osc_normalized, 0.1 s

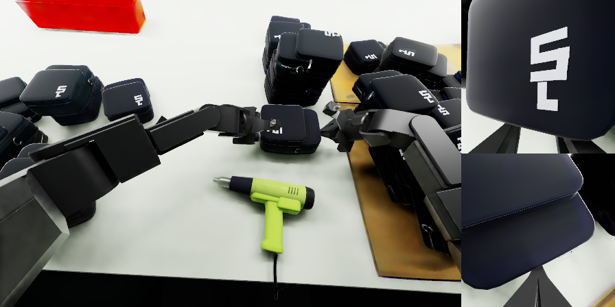R 581 -247 38, 44 47 -77, 86 -48 19, 0. L 598 -57 32, 41 -54 -73, -86 4 -51, 35. Base. Camera 218 26 546, 50 0 -87, 1 -100 0

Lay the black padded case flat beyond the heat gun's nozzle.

[0.000, 0.000, 0.000, 0.000, 0.000, 0.000, 1.00, 0.000, 0.000, 0.000, -0.005, -0.003, 0.001, 0.27, 0.000, 0.000, 0.000]
